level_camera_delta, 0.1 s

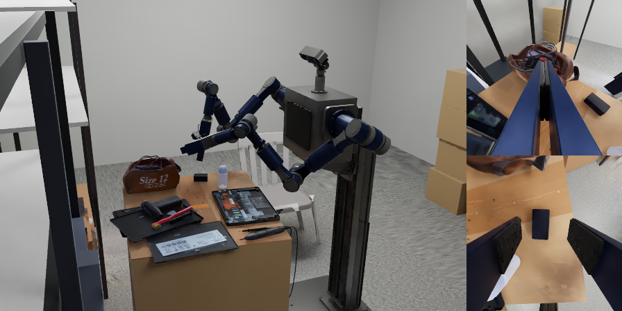R -146 722 1966, -19 97 -14, 0 14 99, 52. L -196 626 1781, -74 42 53, 59 0 81, 0. Camera 829, 0 34 94, 100 0 0

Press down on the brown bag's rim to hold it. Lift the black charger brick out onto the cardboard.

done
